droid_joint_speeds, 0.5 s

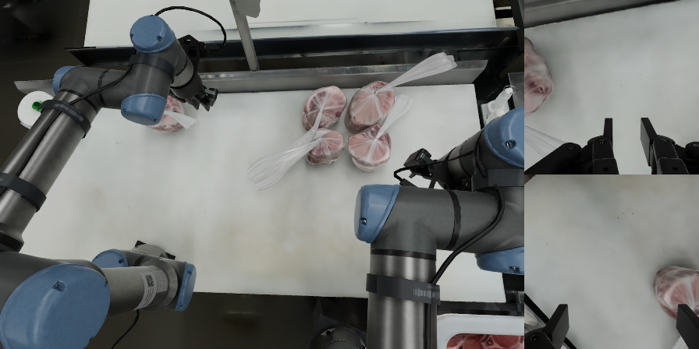R joints -76 -81 -102 -88 90 -150, 443 -328 300, -1 0 -100, 28 96 -1, 87. L joints -79 -91 -108 -70 90 0, 495 266 191, 0 -1 -100, 18 -98 1, 26. Camera 230 -133 1004, 16 20 -97, 36 -92 -13

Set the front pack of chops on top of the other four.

[0.00, 0.00, 0.00, 0.00, 0.00, 0.00, 0.00, 0.51, 0.08, -0.08, -0.01, 0.00, -1.13, 0.70]
